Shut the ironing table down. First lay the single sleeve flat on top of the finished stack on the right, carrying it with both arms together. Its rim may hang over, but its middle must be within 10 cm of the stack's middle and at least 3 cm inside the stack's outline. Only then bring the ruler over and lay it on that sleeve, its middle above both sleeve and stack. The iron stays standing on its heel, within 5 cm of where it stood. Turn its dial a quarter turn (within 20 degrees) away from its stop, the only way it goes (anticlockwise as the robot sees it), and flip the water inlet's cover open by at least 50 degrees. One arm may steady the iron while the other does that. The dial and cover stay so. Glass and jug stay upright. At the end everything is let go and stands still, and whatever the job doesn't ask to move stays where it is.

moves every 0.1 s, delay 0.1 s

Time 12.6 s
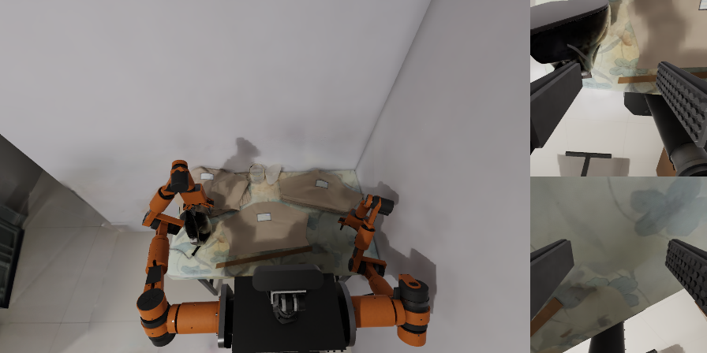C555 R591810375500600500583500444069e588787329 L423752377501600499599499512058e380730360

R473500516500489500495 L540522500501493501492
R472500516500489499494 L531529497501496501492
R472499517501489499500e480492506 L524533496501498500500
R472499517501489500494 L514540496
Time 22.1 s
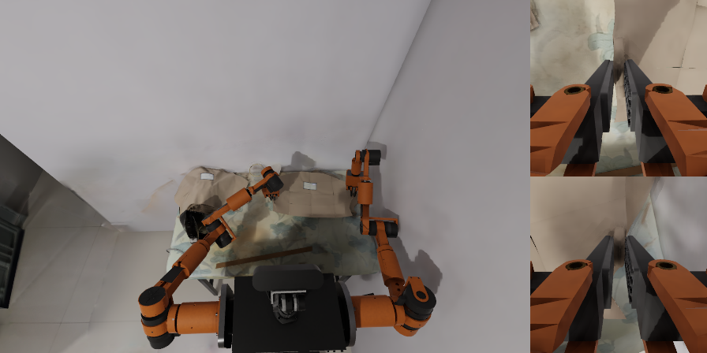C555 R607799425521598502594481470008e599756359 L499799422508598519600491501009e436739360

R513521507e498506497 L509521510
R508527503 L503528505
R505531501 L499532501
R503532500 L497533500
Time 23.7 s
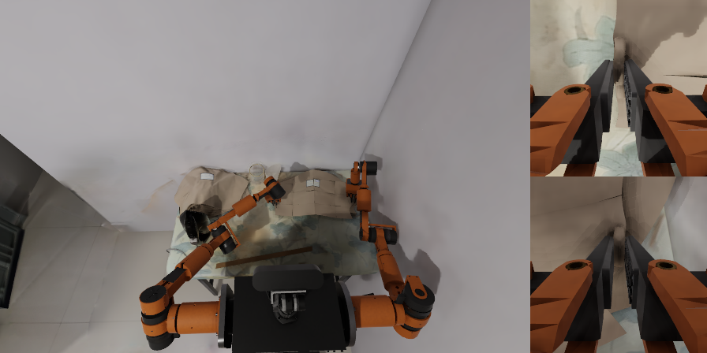C555 R613823428522598502593480470008e599762354 L501823427510597520599490501009e440745357

R500500500500500500523 L500500500500500500525
R500500500500500500523 L500500500500500500525
R500500501500499500519 L499500500500499500520
R500500500500499500505
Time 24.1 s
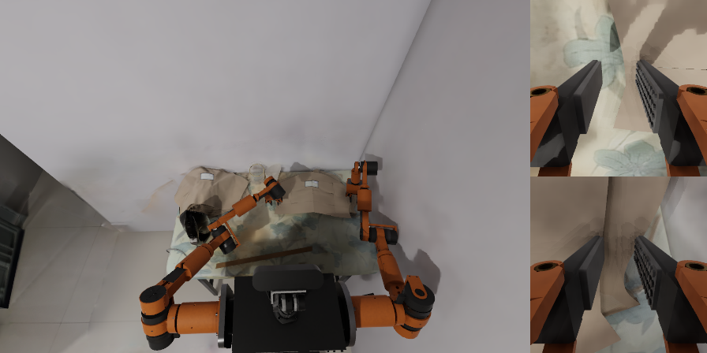C555 R614823428523597502592479468027e600763354 L501823426509598520600491500030e440745357

hold
hold
hold
R498488498 L499488499
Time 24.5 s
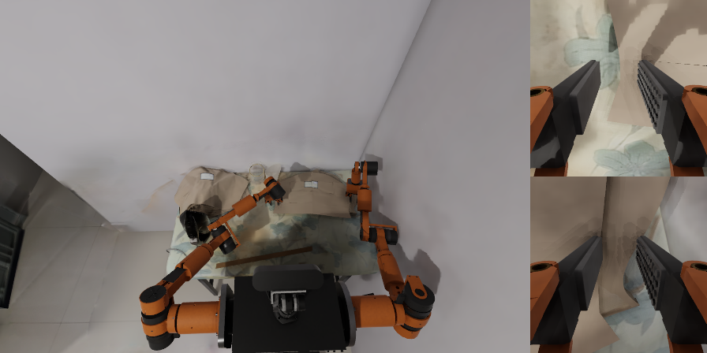C555 R614823428523597502592479468029e600763354 L501823426509598520600491500032e440745357

R497477496 L498477498
R493470490 L496469494
R489463485 L493464490
R488462483 L490462489
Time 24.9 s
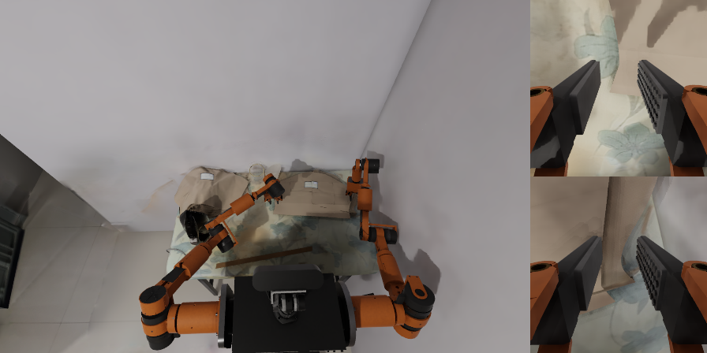C555 R611813424522598502593480468029e599762355 L500813424509598520600491500032e437744358

R488462482 L491461488
R493478490 L495479494
R499495498 L498496499
hold
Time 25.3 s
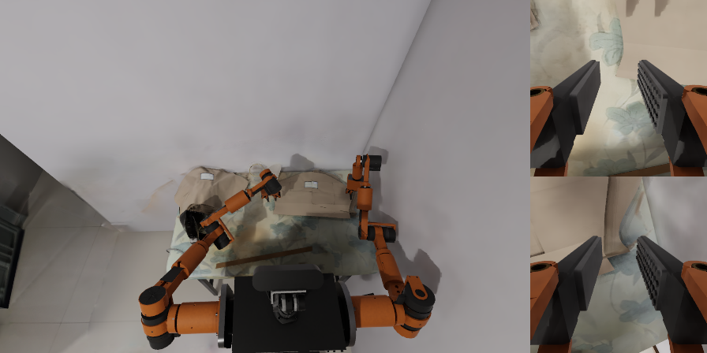C555 R608800420522598502593480468029e597761355 L497800420509598520600491500032e433743360

hold
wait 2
R480501489501506501500 L488497493
R459503478501512502500 L476495485
R452505474501513503500 L471495483
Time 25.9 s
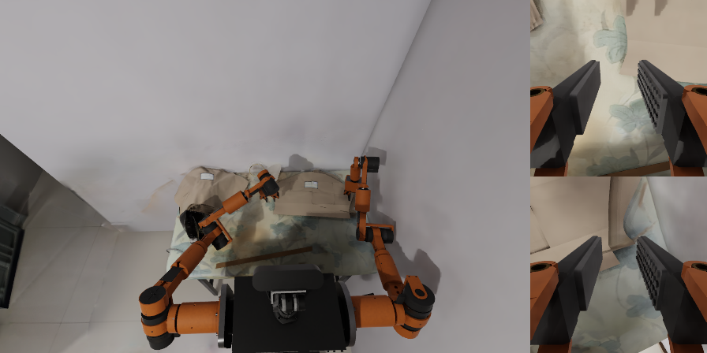C555 R602801416521598502590481462029e594763354 L494799418509597520600490500032e429745360

R453504473501513503500 L470495483
R453504473501513503500 L471495483500500500505
R453504474502513503500 L471496483500500500505
R452505474501513502505 L471496483500500500505
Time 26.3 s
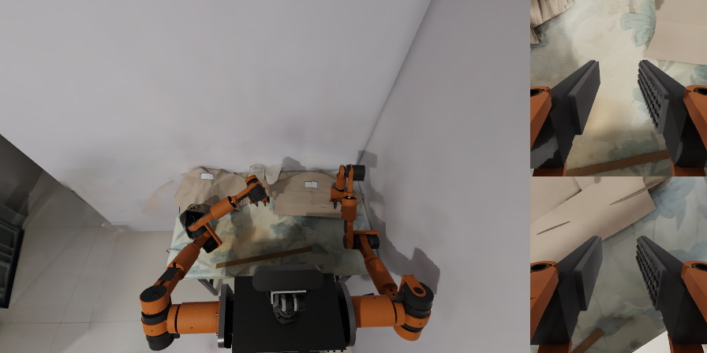C555 R582802404517599500581486443029e581769348 L482797410509597520600491500034e418751358

R453505474501513502505 L471495483
R452504473502512503500 L471495483
R452504473501512503500 L471495483e483514491
R453504474501513503500 L471495483e484514491
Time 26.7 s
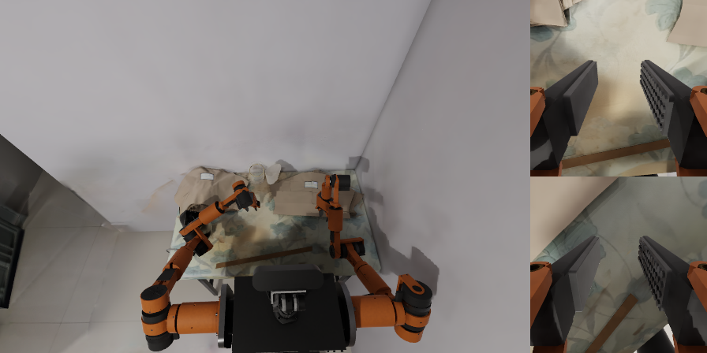C555 R562804392513599499568490427033e566773339 L469794402509597520600490500036e407756356

R453503474501513503500 L472495482
R452504473501513502500e477505479 L471495482500500500505
R452504473501513502500e481506480 L471495483500500500506
R453504474501512503500 L484497491
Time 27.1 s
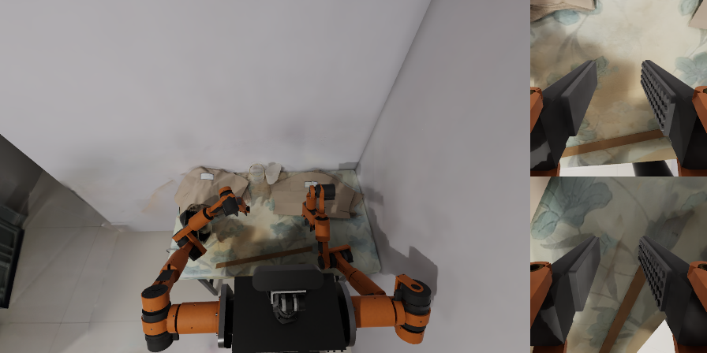C555 R541806381509600498550494414033e554775330 L457792395509597521600490500039e400760352

R453504474502513503500 L496500498
R454504473502513503505
R455504474501512503505e503507495
R457506477501511502505e504505499
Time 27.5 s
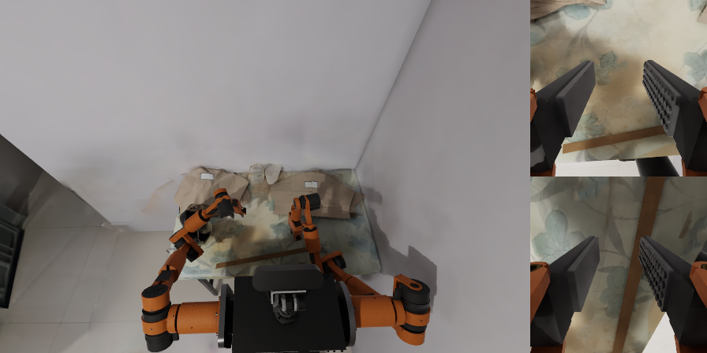C555 R521807369504600499530498405035e547777321 L454791393509597520600491500041e397761351

R460509479501510502500
R463511482501505501500
R465513485e503500506
R467516486
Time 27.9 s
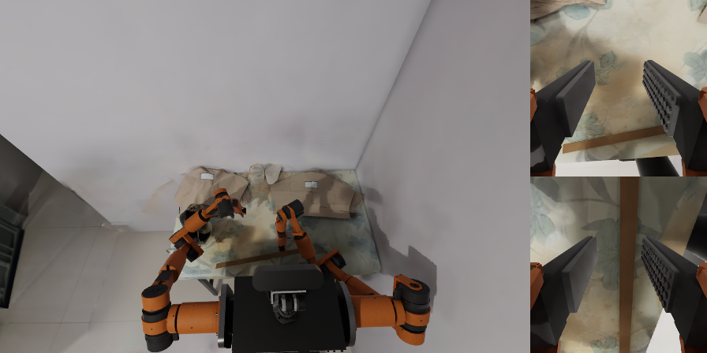C555 R504812359502600499518499402038e547778320 L454791393509597520600491501041e397761351

R470517489
R471518490
R471518490
R481515494
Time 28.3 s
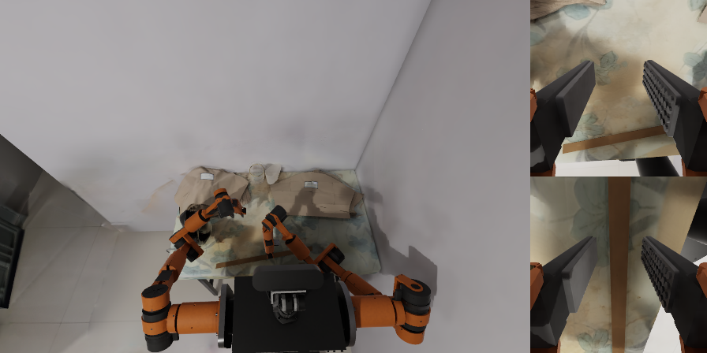C555 R490819354502600499518499402038e548777323 L454791393509597520600491501041e397761351

R491512498
R497506499
hold
hold
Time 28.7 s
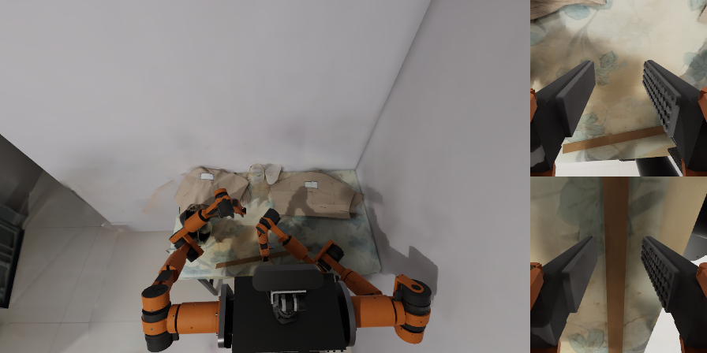C555 R486823353502600500519499402038e549776325 L454791393509597520600491501041e397761351

hold
R500510501
R500519502500501500500
R501519502
R501515501e509503504
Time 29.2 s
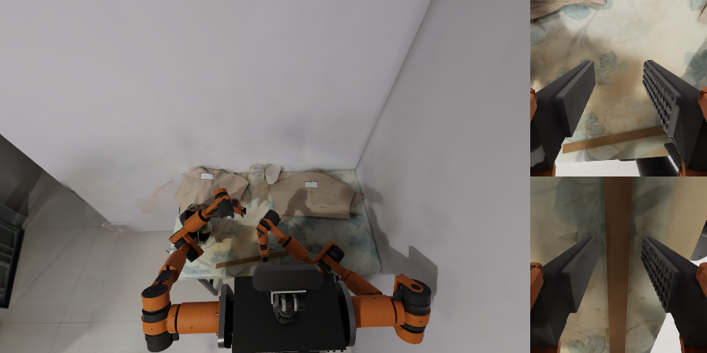C555 R486828353501600500518500402038e549777325 L454791393509597520600491501041e397761351

R501511500e509501507
R501508501
R500505501
R500504500
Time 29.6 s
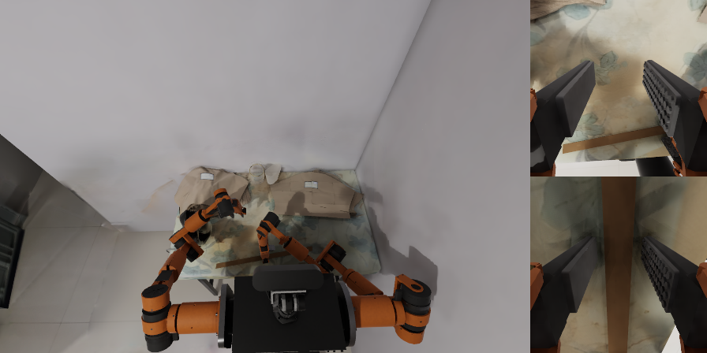C555 R486832353502600500518500402038e552778326 L454791393509597520600491501041e397761351

R500502500500500500495
R500500500500500500495e504498506
R500500500500500500495e504498506
R501500500500500500495
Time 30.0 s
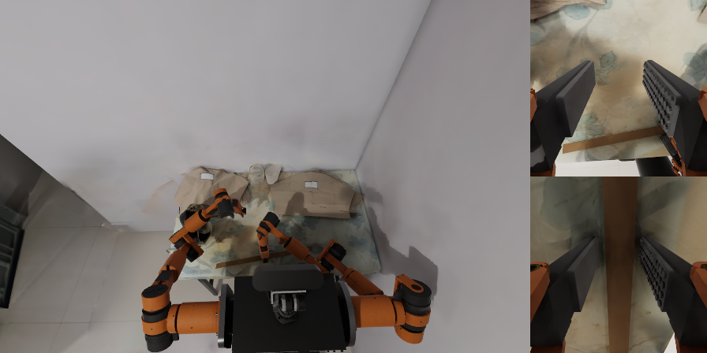C555 R486833354501600500518500402034e553778327 L454791393509597520600491501041e397761351

R500500500500500500495
R500500500500500500495
R500500499500500500495
R500501500500500500495
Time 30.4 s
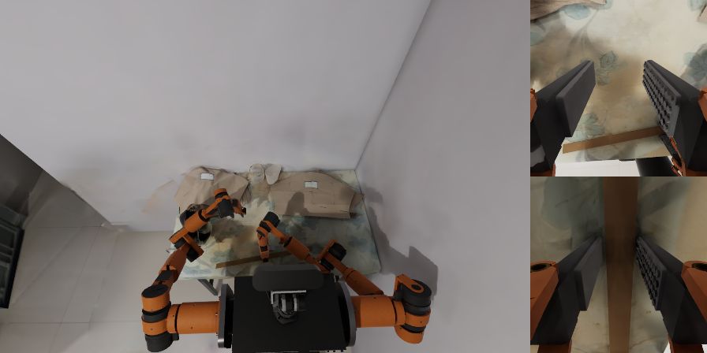C555 R486832354501600500518500402028e553778327 L454791393509597520600491501041e397761351

R501501500500500500495
R500500500500500500495
R500500500500500500495
R500500500500500500495
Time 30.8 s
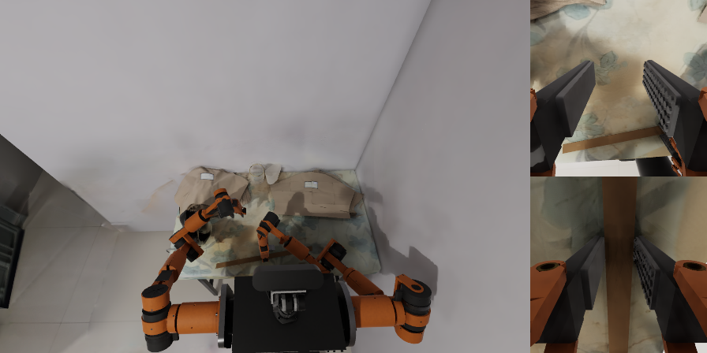C555 R485832354501600500518500402024e553778327 L454791393509597520600491501041e397761351

R500501500500500500495
R500501500500500500495
R500500499500500500508
hold
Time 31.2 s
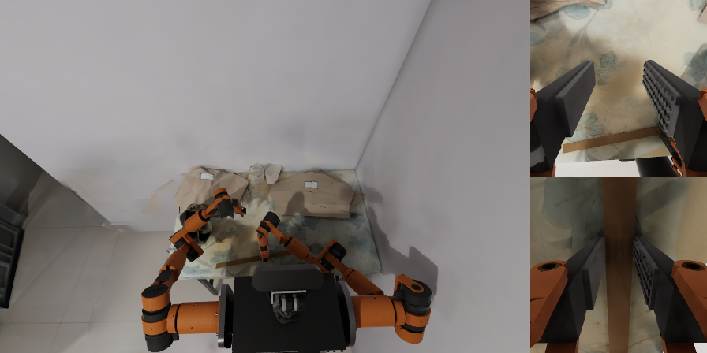C555 R485832354501600500518500402024e553778327 L454791393509597520600491501041e397761351

hold
hold
R501495500
R501489500
R504482503
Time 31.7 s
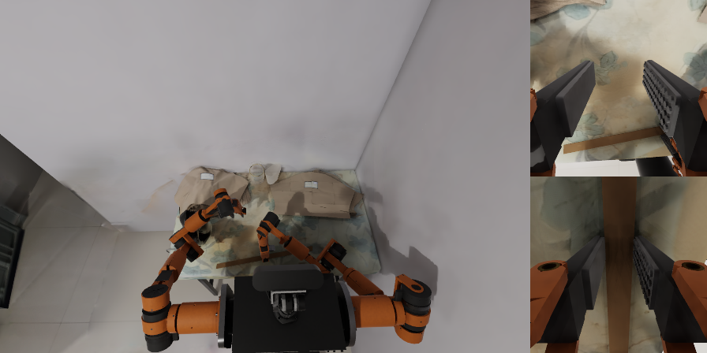C555 R486832353502600500518499402024e553778327 L454791393509597520600491501041e397761351

R507477505
R512472509
R516468512e509487521
R518469515e511486522
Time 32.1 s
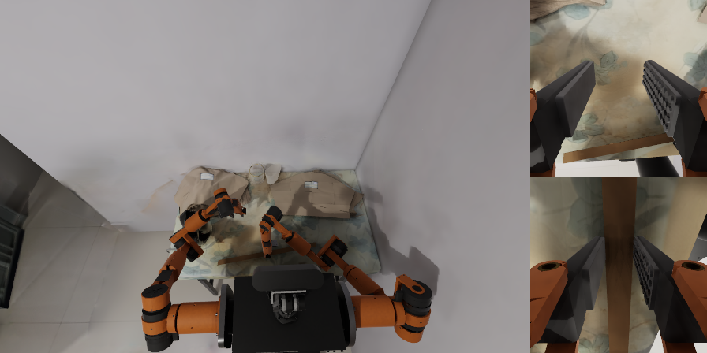C555 R490821356502600499518499402024e554775332 L454791393509597520600491501041e397761351

R520472517
R524479525501502500500
R528485532502503500500
R531492538503503500500
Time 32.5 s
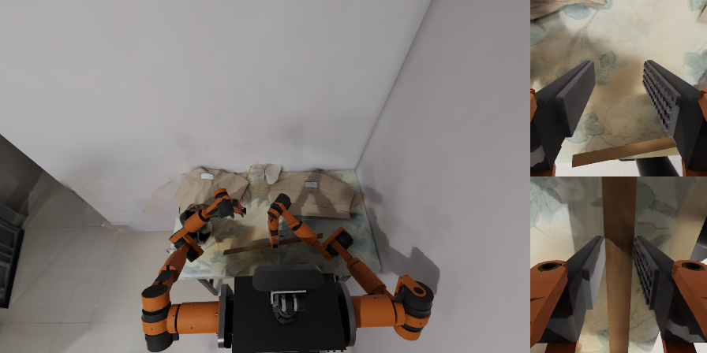C555 R499811365501600500517500401024e559770340 L454791393509597520600491501041e397761351

R533497543504504500500
R535498545504505500500
R535498545504504500500e521497510
R535498545503504500500e517497507
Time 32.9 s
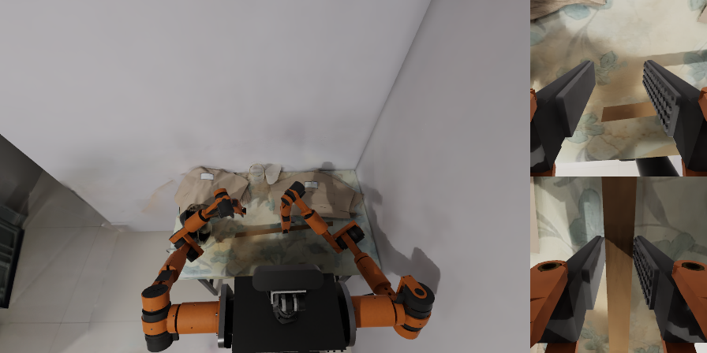C555 R513809384502600506511506401024e570768347 L454791393509597520600491501041e397761351

R534499544503505500500
R534499544504505500500
R534497545504505500500
R535497545503504500500
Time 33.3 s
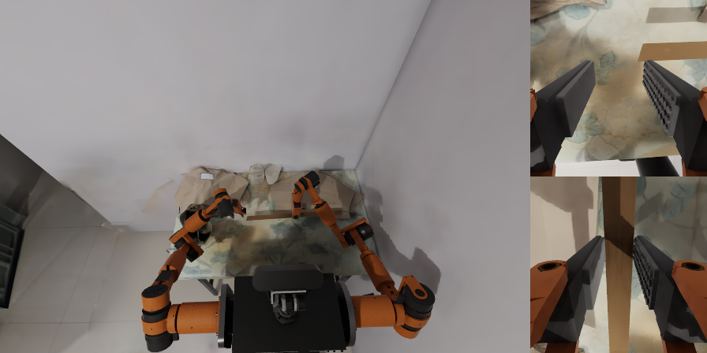C555 R527809404502599511505511401024e578765351 L454791393509597520600491501041e397761351

R535498545503504500500e509492507
R534498545504505500500e505492505
R532497544504505501500
R533498543503504501500
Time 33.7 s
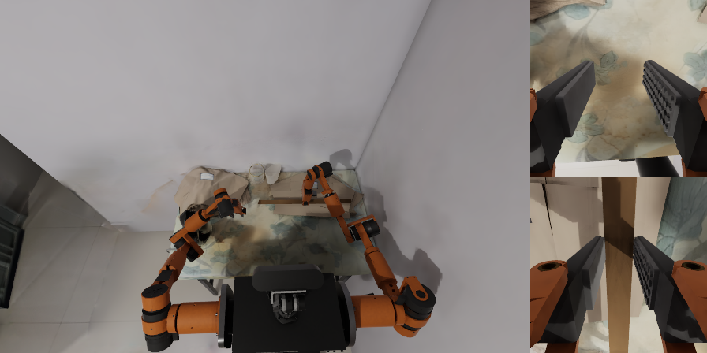C555 R542809424503599516499516401024e583761355 L454791393509597520600491501041e397761351

R532499542503504500500
R523506532503503500500e499492504
R516512523e495498500
R508520513
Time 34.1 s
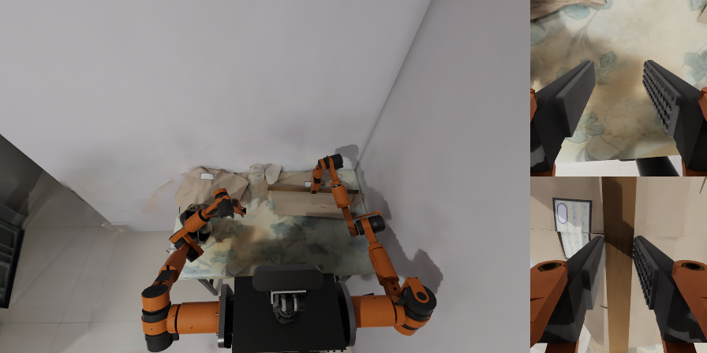C555 R555810440503598520494520402024e586756359 L454791393509597520600491501041e397761351

R503522509
R501518504
R499512501
R499506501
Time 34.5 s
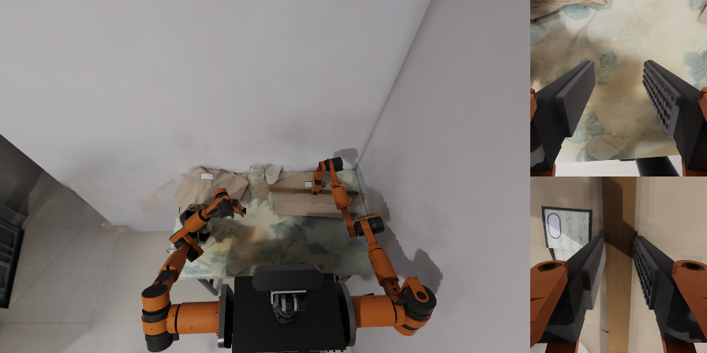C555 R557819443504598520494520402024e585757358 L454791393509597520600491501041e397761351

Re495502498
Re495501498
hold
R499498501
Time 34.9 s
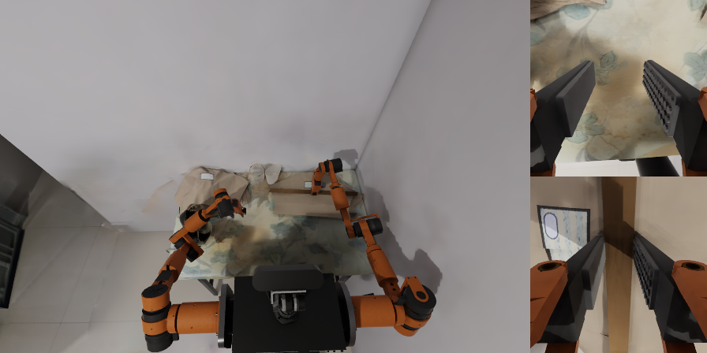C555 R556820443504598520494520402024e584758357 L454791393509597520600491501041e397761351

hold
hold
hold
R500500500500501500519
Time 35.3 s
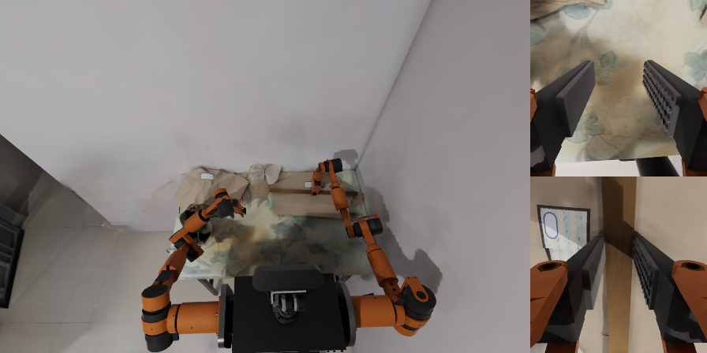C555 R556820443504598520494520402024e584758357 L454791393509597520600491501041e397761351

R500500500500501500519
R500500500500500500513
hold
hold
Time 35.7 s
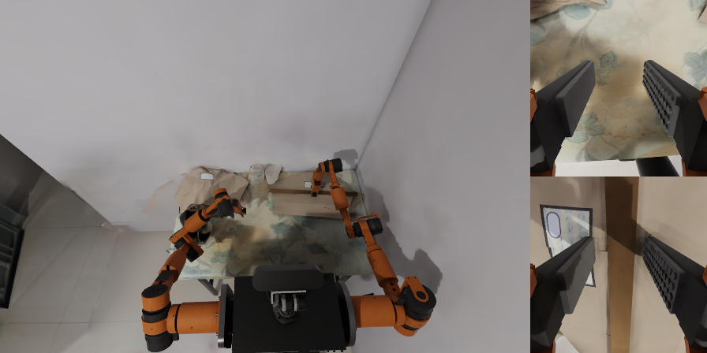C555 R556820443503598520494520402041e584758357 L454791393509597520600491501041e397761351

hold
hold
R500491499
R500482497
R501476495
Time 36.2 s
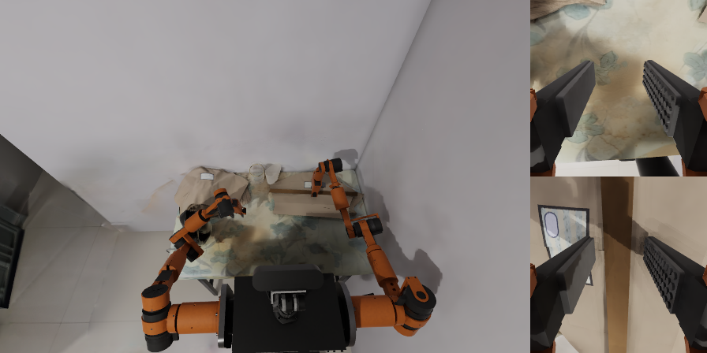C555 R556818442503598519494519402041e584757357 L454791393509597520600491501041e397761351

R501474494
R501473494e494498500
R502473494e492497500
R500486496
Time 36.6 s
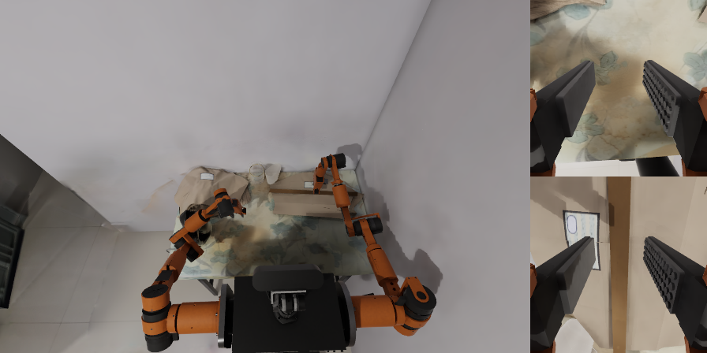C555 R557806440504598520493520402041e584756358 L454791393509597520600491501041e397761351

R499497499
hold
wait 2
R507496487498495500500 L497499500501501508500
R514492475496490499500 L494499500502501516500
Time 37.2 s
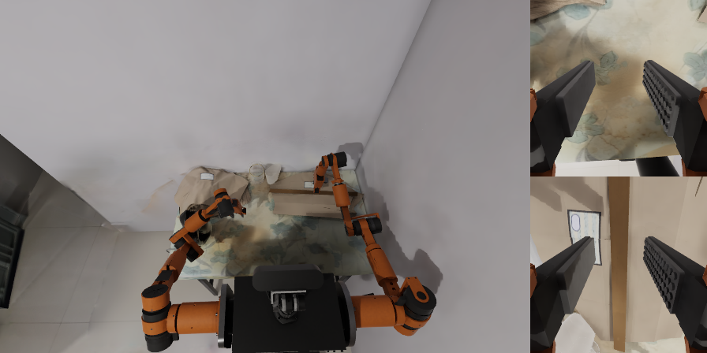C555 R557803438503598519495519402041e583756358 L454792393507598520600493500041e398760352

R518493472496490499500 L495498500502501518500
R517493471496489500500 L494497499502502518500
R517493471495489499500e508511494 L494497499502502518500e532497503
R517492471495490499500e505509494 L494497500502501518500e534501500
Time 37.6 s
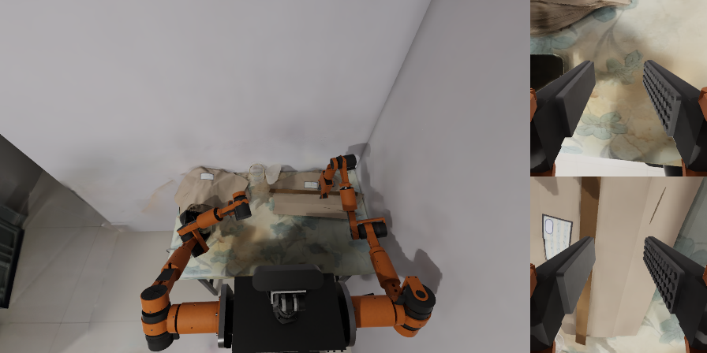C555 R564800426502599514513513402041e589760356 L451791392481596523598520498041e407755357

R516493470495490500500 L495498499502501517500
R517493471496489499500 L494498499502502518500
R518492472496489499500 L494497499502502518500
R517492471495489499500 L494497499502502518500e527504494
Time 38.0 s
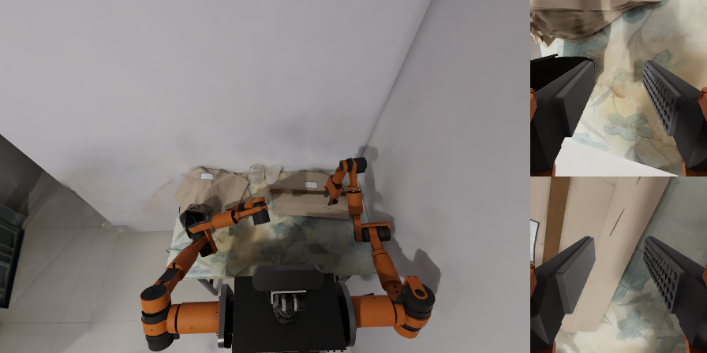C555 R571796414501600507529506405041e594763354 L448790392456586525589546497041e419754357

R517492471495490499500e509505496 L494497500501502518500e533518484
R517492472496490500500e508506495 L495498499501501517500
R509496484498495500500 L495499498502500517500
R503500497 L495498498503501518500
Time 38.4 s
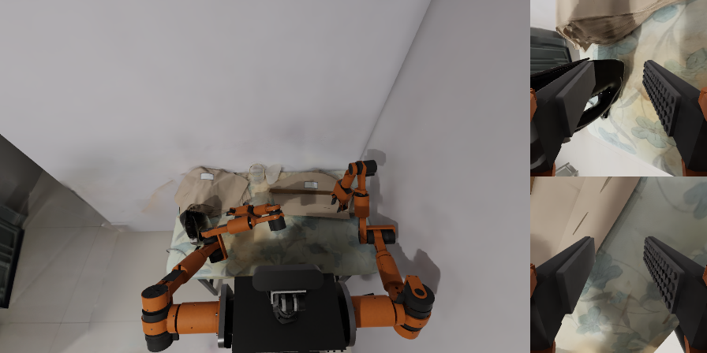C555 R579793402502600501543500410041e598765353 L445789392435571528573568496041e432759352

L494497495503501518500
L493497493502501517500
L491495485502501517500
L489492478503501517500
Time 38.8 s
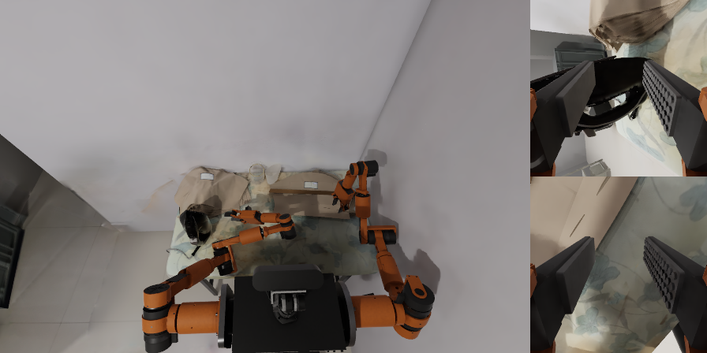C555 R579793402502600501544500410041e599765353 L442787390419550531551586496041e441769341

L487490470502501517500
L485489463502501518500
L484488460503501518500
L483487458503501517500
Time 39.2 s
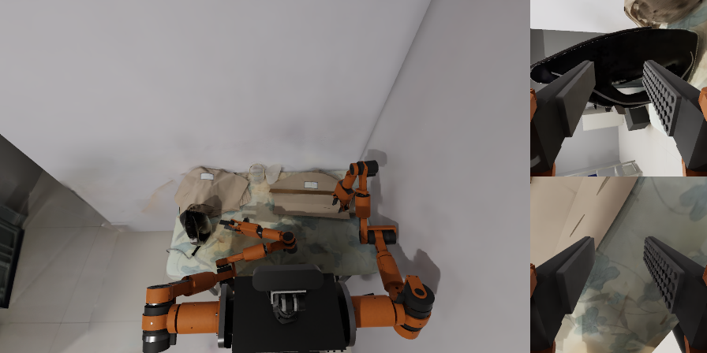C555 R579793402502600501544500410041e599765353 L437782376409525534525597497041e443782326

L481489462502501517500
Re494501499 L480490466502501517500
Re493501499 L476493474502500510500
L473497480e478516476
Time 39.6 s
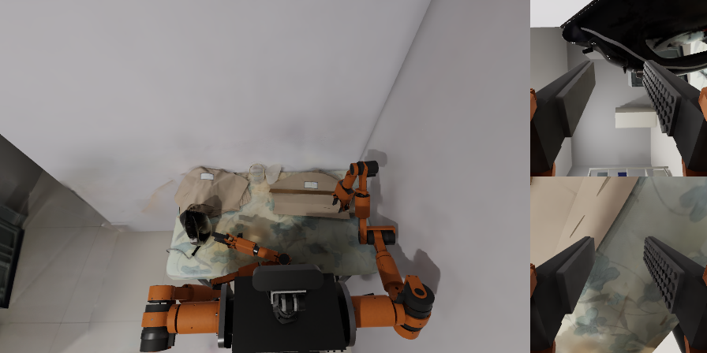C555 R579793402502600501544500410041e598765353 L429777360406502535502600498041e437794310

L471499486e477514478
L470501489
L476501492
L483500494e490508480
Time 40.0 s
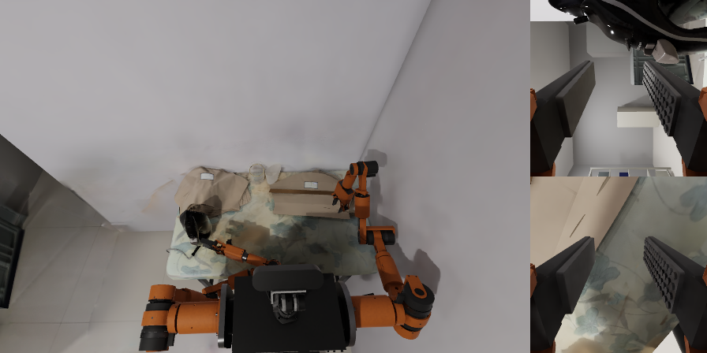C555 R579793402502600501543500410041e598765352 L417776354406501535501600499041e427800302

L492500497e499506482
L498501499
hold
hold
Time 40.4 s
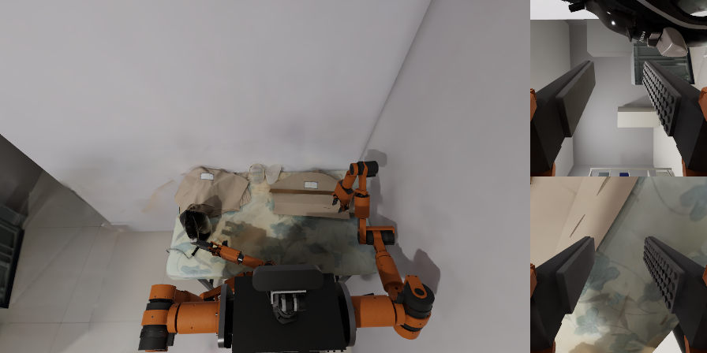C555 R579793402502600501544500410041e597765352 L413776353406500535500600499041e425801297

L493500503
L485499507500499500500
L483499509e497503488
L483499508e499505481
L485500507
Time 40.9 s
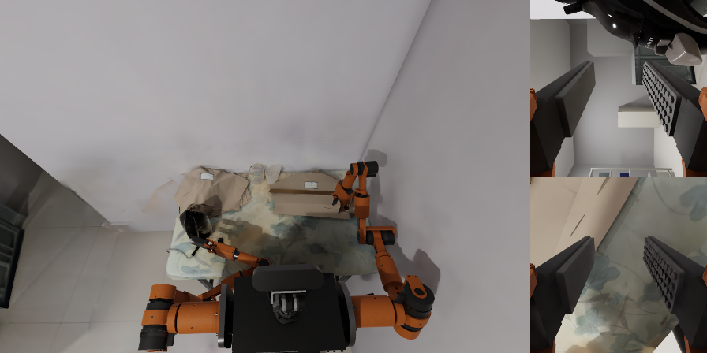C555 R579793402502600501544500410041e597765352 L407776356406500534500600499041e422802296

L487500508
L492500509
L496500510e507500495
L498500510e509500494
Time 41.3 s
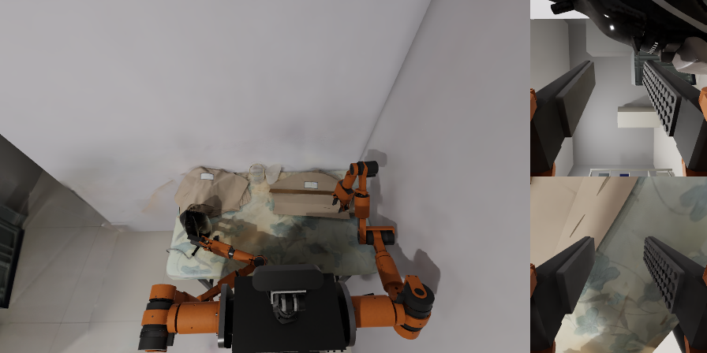C555 R579793402502600501544500410041e597765352 L403776359406501534500600499041e420802294

L499501508
L499500505
L500499503
L500498502
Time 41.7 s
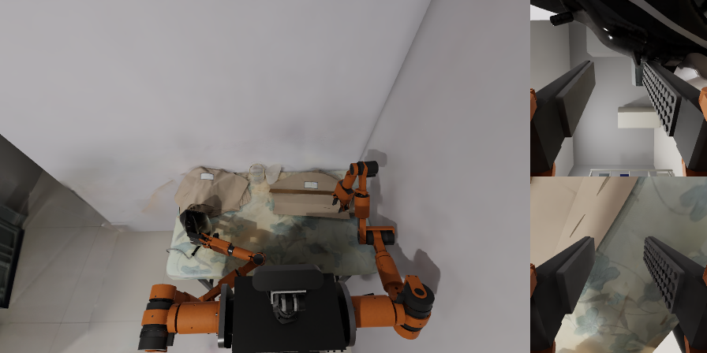C555 R579793402502600501544500410041e597765352 L402776362406500534500600499041e422802293

L500496501
L500494500e505500498
L500493500e506500497
L501493497
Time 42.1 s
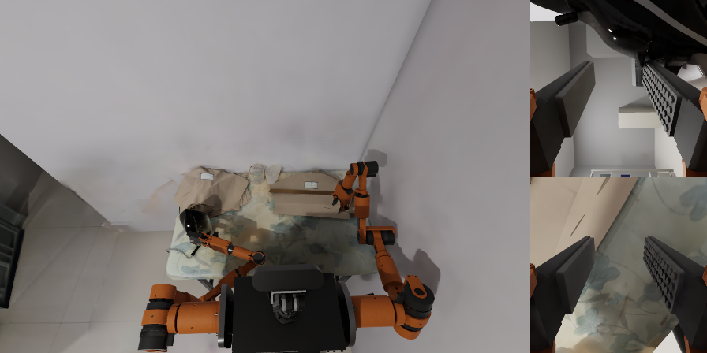C555 R579793402502600501544500410041e597765352 L402774362406501534500600498041e423802293

L501491495
L501489493
L501488491
L501488492
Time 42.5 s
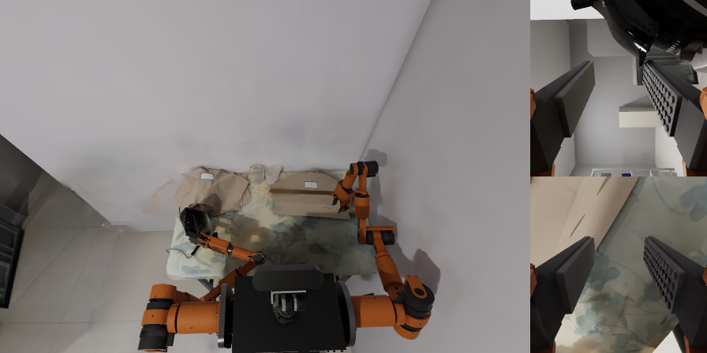C555 R579793402502600501544500410041e597766352 L402770359406501534500600498041e424802293

L501487493
L501486495
L501485496
L501485498e509498501
